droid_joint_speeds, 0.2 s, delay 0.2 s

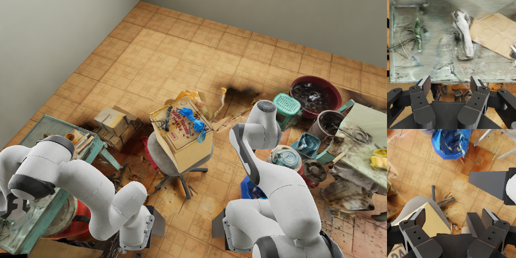R joints 0 -40 1 -154 0 111 45, 321 -276 428, -4 -1 -100, -100 -3 4, 85. L joints 51 27 33 -123 -42 156 4, 53 902 228, 8 26 -96, 93 -37 -3, 63. Camera -116 -4 1388, 48 -1 -88, 3 -100 2

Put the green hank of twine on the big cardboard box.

[0.00, 0.00, 0.00, 0.00, 0.00, 0.00, 0.00, 0.00, 0.37, 0.71, -0.08, 0.88, -0.07, -0.12, -0.20, 0.20]
